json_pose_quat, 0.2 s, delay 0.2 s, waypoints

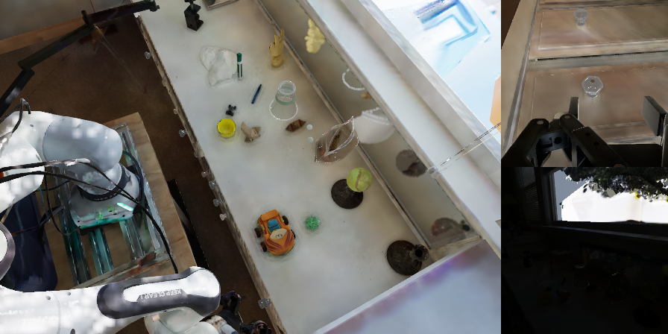R 221 -475 -94, 50 7 -86, -1 100 8, 66. Camera 236 -462 877, 17 37 -91, 91 -42 0
{"arm": {"position": [0.221, -0.475, -0.094], "rotation": [0.259, 0.007, 0.965, 0.040], "gripper": 0.066}}

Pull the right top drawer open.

{"arm": {"position": [0.261, -0.483, -0.154], "rotation": [0.254, 0.012, 0.966, 0.045]}}
